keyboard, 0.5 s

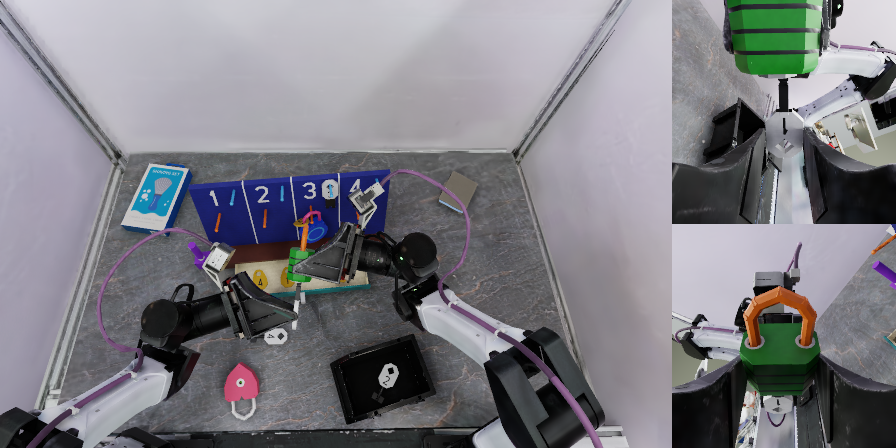R -50 617 249, -98 -14 17, -4 87 49, 58. L -73 652 175, 94 -12 30, 5 -87 -49, 33. Camera 877, 1 88 47, 100 -1 0

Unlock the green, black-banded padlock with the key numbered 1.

R> d1 s1 x42 L> x33
